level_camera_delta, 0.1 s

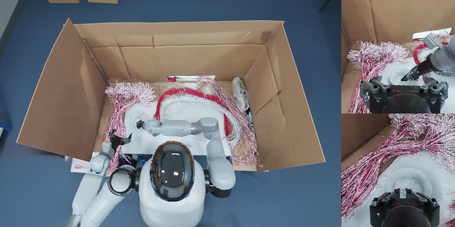R -260 1343 448, -48 79 38, 77 18 61, 14. L -307 1164 330, 25 56 79, 95 1 -30, 101. Camera 1393, 0 93 36, 100 0 0

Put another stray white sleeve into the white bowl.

R533477483498496496501
